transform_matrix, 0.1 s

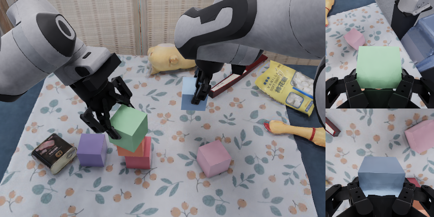R 544 -43 181, 1 20 -98, -100 2 0, 65. L 377 135 232, -23 -56 -80, -92 39 -1, 65. Camera -56 23 804, 65 3 -76, 6 -100 1
right matrix: -0.015 -1.000 0.007 0.544 -0.979 0.016 0.204 -0.043 -0.204 -0.004 -0.979 0.181; gripper: 0.065
left matrix: -0.319 -0.919 -0.232 0.377 -0.731 0.395 -0.557 0.135 0.603 -0.008 -0.798 0.232; gripper: 0.065

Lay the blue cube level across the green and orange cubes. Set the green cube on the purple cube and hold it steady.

right matrix: -0.011 -1.000 0.004 0.534 -0.980 0.011 0.196 -0.026 -0.196 -0.002 -0.981 0.189; gripper: 0.025
left matrix: -0.293 -0.932 -0.213 0.385 -0.743 0.362 -0.563 0.154 0.602 -0.007 -0.799 0.241; gripper: 0.025
